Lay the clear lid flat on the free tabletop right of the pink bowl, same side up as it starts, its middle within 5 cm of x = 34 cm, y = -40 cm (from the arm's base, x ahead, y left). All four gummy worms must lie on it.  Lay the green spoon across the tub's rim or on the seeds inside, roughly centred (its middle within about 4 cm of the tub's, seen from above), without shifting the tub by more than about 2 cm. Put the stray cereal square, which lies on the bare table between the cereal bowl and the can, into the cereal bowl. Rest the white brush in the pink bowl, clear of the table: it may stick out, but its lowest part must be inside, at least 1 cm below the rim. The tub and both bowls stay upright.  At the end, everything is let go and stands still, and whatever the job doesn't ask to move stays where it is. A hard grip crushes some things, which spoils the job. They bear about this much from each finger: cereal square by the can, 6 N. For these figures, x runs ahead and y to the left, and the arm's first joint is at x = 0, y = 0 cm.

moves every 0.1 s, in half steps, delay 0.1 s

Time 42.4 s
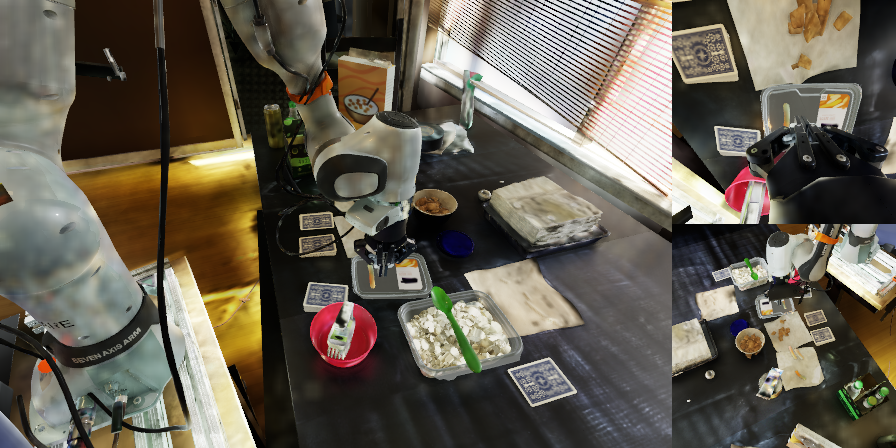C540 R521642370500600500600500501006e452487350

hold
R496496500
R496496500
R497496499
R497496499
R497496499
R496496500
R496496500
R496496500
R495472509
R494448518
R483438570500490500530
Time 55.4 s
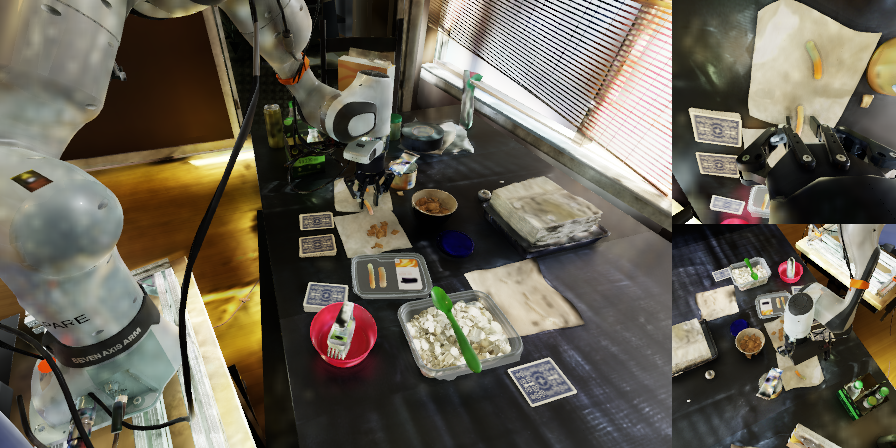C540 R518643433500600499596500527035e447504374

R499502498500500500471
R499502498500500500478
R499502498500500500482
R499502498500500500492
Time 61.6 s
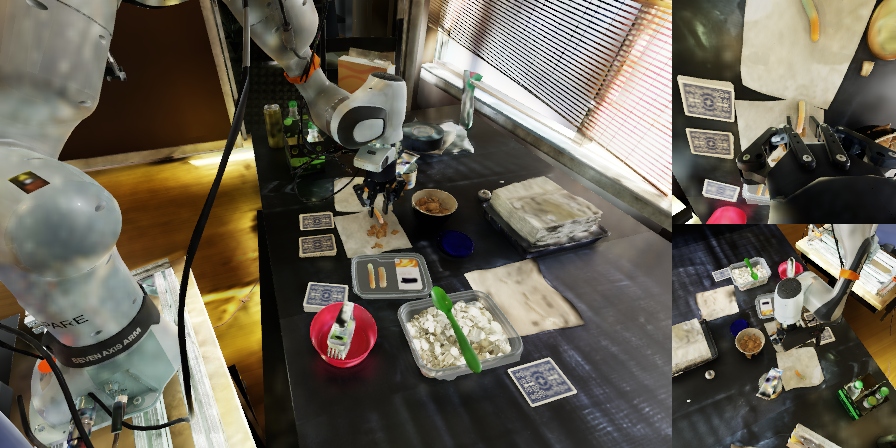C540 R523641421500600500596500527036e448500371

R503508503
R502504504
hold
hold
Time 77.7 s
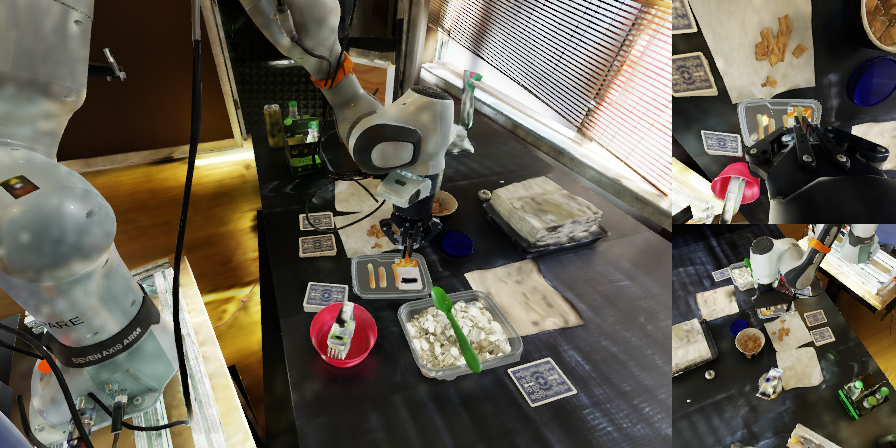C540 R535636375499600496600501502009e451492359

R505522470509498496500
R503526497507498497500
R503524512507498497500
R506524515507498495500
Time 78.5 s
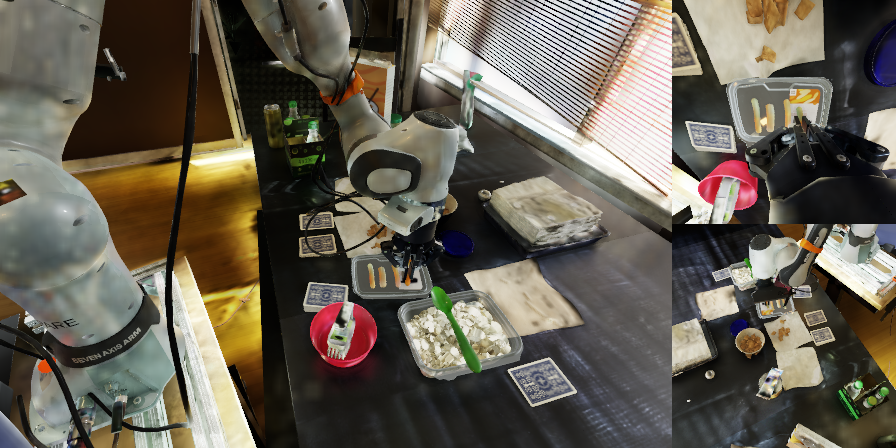C540 R534642367498600497600502501009e455493357

R513498510507498497500
R513498512507498497500
R511498511506498498500
R508496510
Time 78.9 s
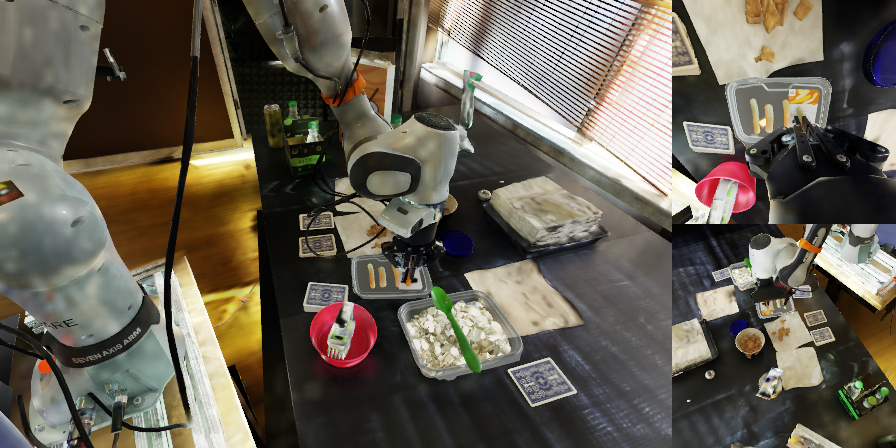C540 R535642367499600499600501501009e456493356

R505496507
R504496505
R501498502
hold
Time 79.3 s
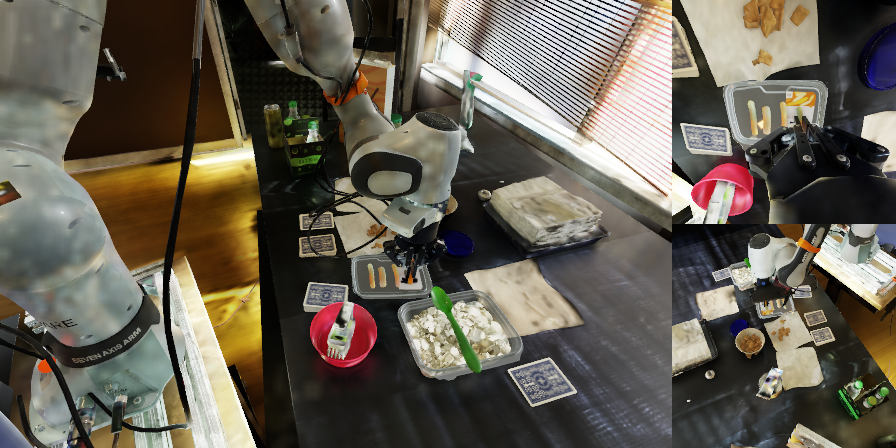C540 R536642369500600500600500502009e456493356

hold
hold
R497498499500500500515
R497498499500500500515
R497472499500500500512
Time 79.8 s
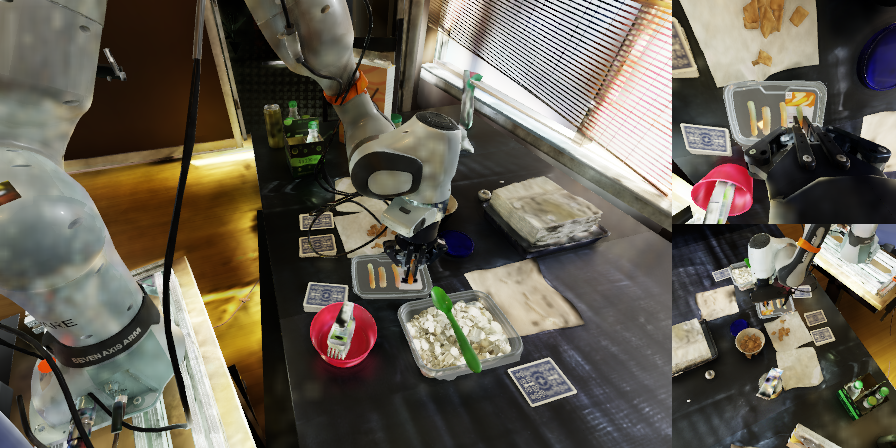C540 R536642369500600500600500502017e456493356

R497444499
R499392507
R493348516501500502500
R490338560510498504506
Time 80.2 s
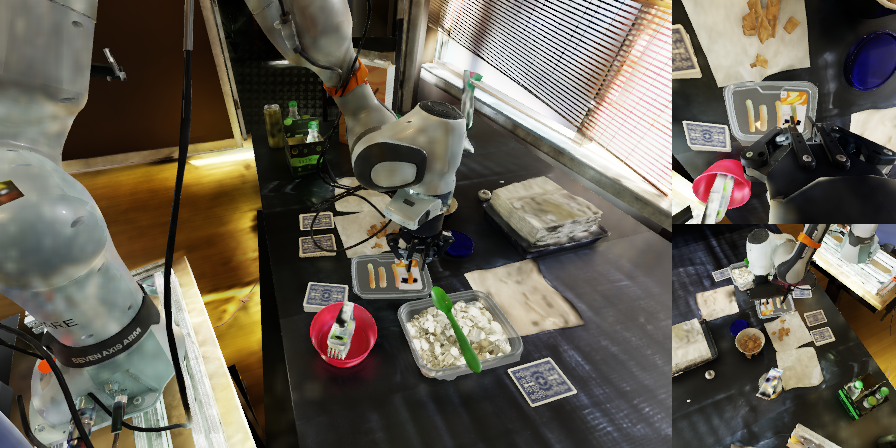C540 R539635369502600501600498503024e453490354

R489346600522496506506
R496396638531494507500
R505440660533492508500
R513480679538490508500
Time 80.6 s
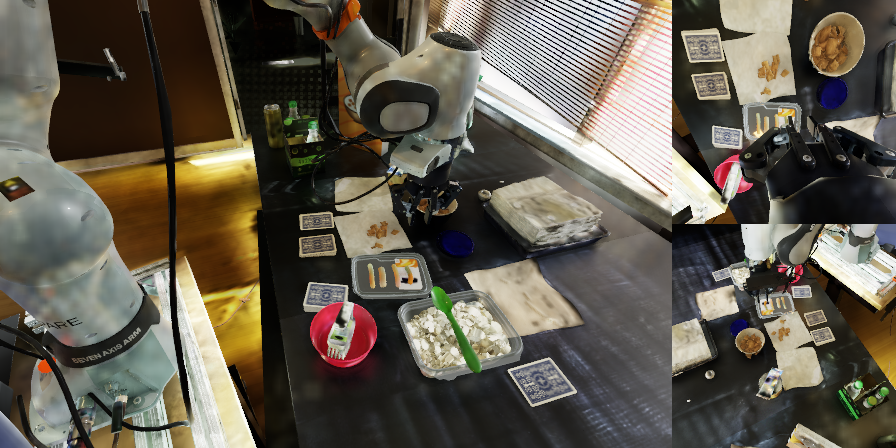C540 R540612389501599517600498506030e447483348

R519504684538486508500
R528526683536486509500
R532542684534486510500
R529576676528488510500
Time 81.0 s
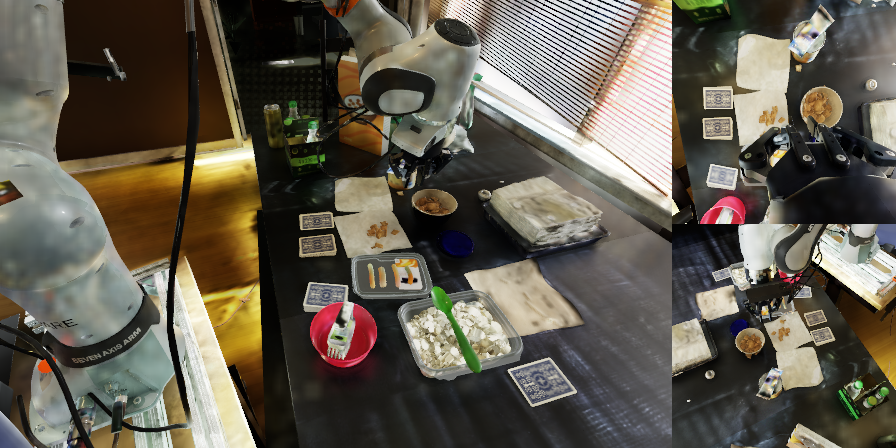C540 R541610417498592538599497512030e451488352

R526606669521490509500
R516632638512494508500
R512646614505496507500
R511630580
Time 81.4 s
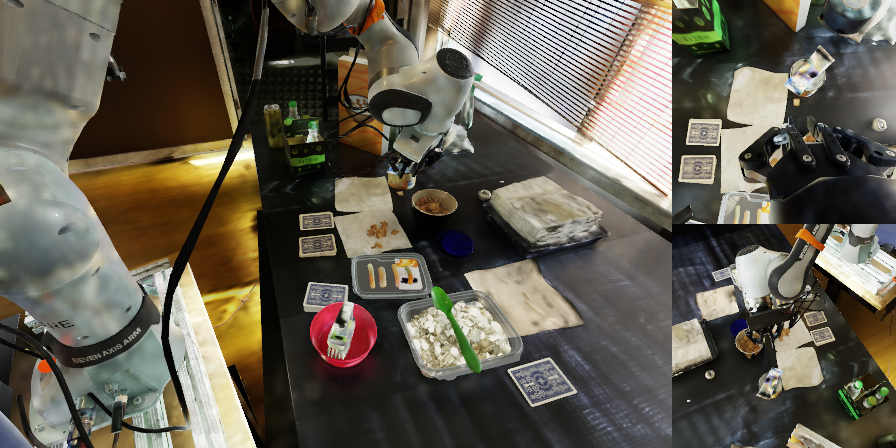C540 R542623438493588547599500516030e459500361

R514608559
R514578540
R512556530
R510536520
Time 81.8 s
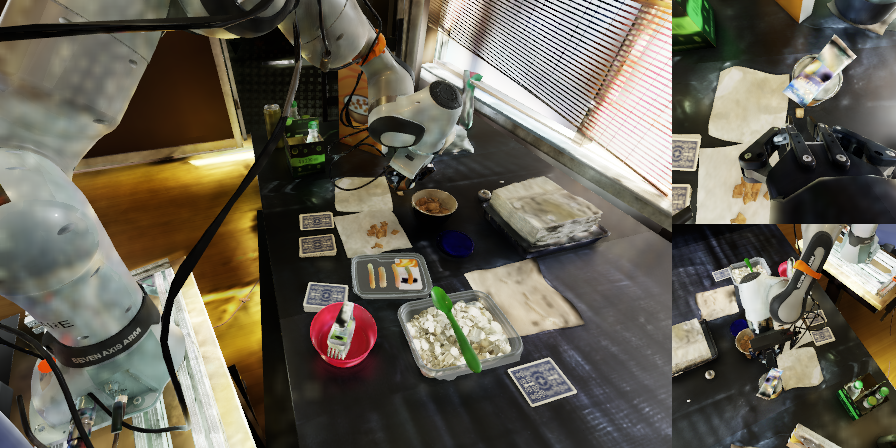C540 R542634445492588547599500516030e463510366

R507526512
R506520508
R504520505
R502518504
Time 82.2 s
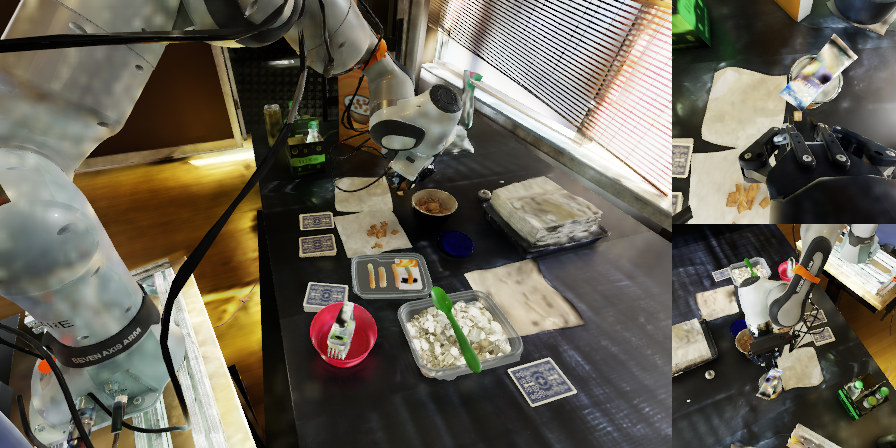C540 R543636446492588547599500516030e464513367

R501514502
R501508502
hold
hold
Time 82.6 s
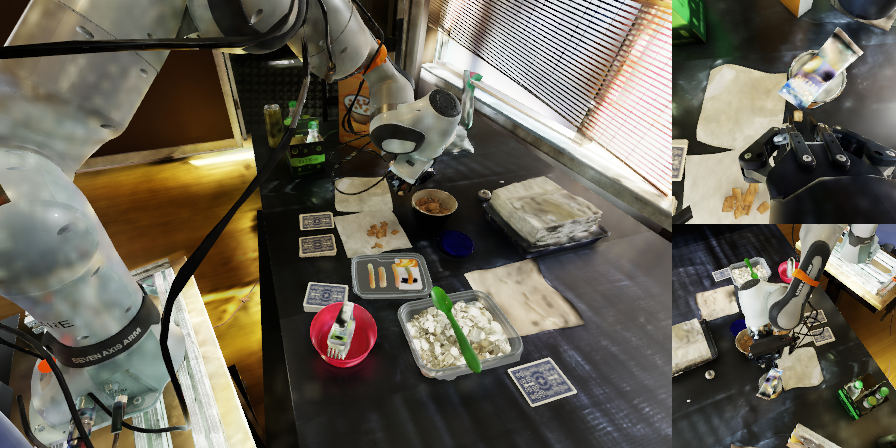C540 R543639447492588547599500516030e465514368

hold
hold
hold
hold
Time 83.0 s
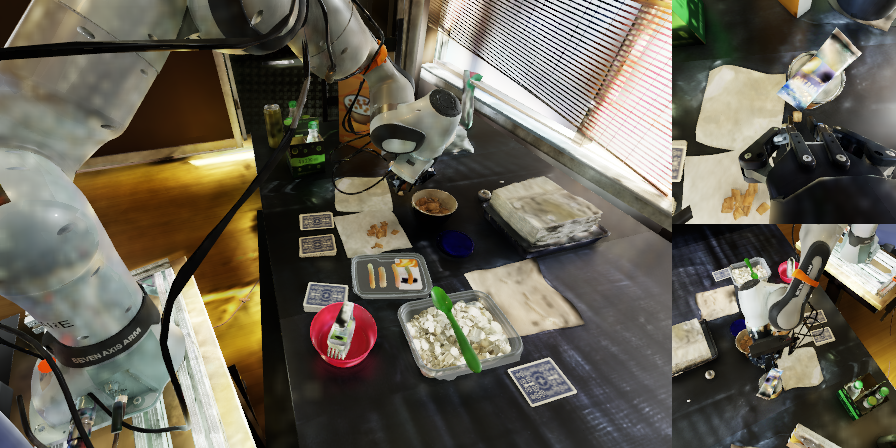C540 R543638447492588547599500516030e465514368

hold
hold
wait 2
R497510508497502499500
R494520518497504499500
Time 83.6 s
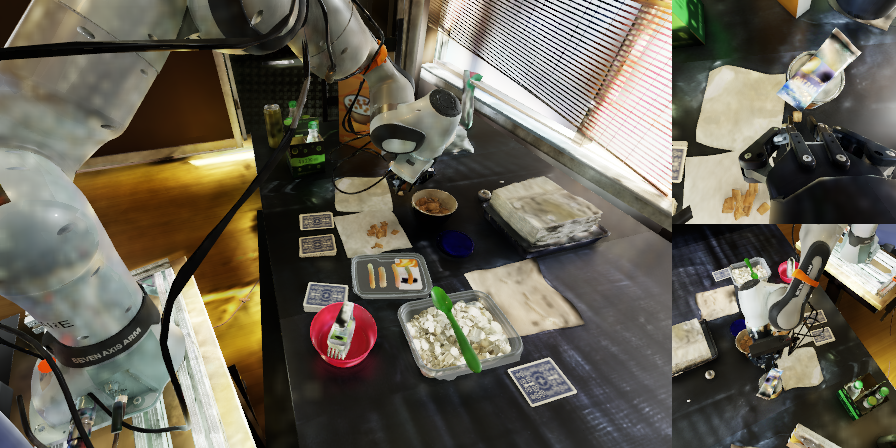C540 R543638447492588547599500515030e464515368

R495528519
R498534520
R502532516
R506528515
